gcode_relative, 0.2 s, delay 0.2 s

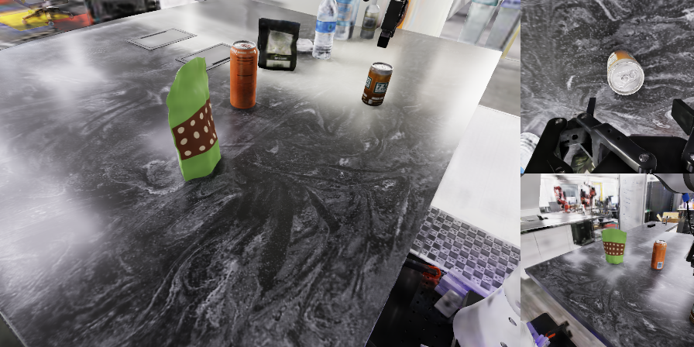R 449 -387 165, 5 0 -100, -18 98 -1, 89. Camera 215 469 425, 43 -63 -65, -80 -60 5

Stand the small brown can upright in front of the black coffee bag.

G91 G1 X-0.5 Y-0.3 Z-0.6 A-0.1 B0.1 C0.1 S88.6
